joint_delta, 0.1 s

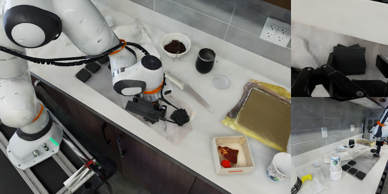R joints -23 12 -8 -147 3 158 -57, 378 -234 24, -1 0 -100, -37 93 1, 75. Camera -50 -661 1043, 39 41 -82, 72 -69 0

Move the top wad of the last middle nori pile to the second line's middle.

R492506507503508514488499
